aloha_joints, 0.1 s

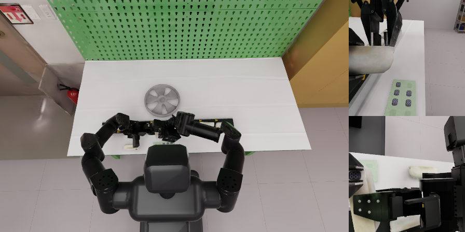R joints -58 -24 85 -94 -35 49 35, 386 62 168, -10 49 -86, 100 4 -9, 11. L joints -50 38 -78 -57 -61 -57 18, 426 89 141, 3 -87 -50, -9 49 -86, 39. Camera -23 -20 1427, 40 -1 -92, 0 -100 1
[-0.879, 0.657, -1.366, -0.987, -1.071, -0.993, 0.305, 0.37, -1.011, -0.419, 1.487, -1.647, -0.615, 0.847, 0.607, 0.11]

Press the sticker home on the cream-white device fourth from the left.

[-0.880, 0.655, -1.366, -0.984, -1.070, -0.993, 0.315, 0.00, -1.040, -0.461, 1.478, -1.702, -0.624, 0.864, 0.625, 0.00]
